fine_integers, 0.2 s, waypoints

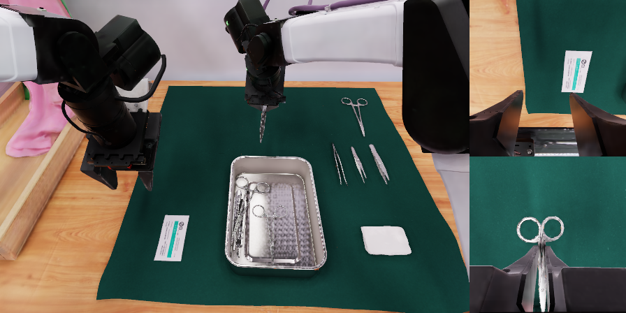R 497 -59 94, 70 -10 -71, -14 -99 1, 9. L 255 168 116, 30 0 -95, -1 -100 0, 56. Camera -69 -10 494, 71 2 -70, 2 -100 -1
49650,-5934,9426,28450,-1875,11677,894,25491,16836,11626,-31025,138,-4769,5556

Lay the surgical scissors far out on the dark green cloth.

54525,-6708,8241,28390,-1385,12268,0,25487,16837,11630,-31024,138,-4768,5558
